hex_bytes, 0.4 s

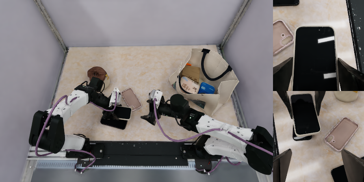R 17 784 338, -91 26 33, 34 1 94, 86. L -126 845 352, 83 54 -16, -13 -9 -99, 75. Camera 955, -3 87 49, 100 4 0

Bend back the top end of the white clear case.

80080080080080080000E8717978DD6E68048AF4EF
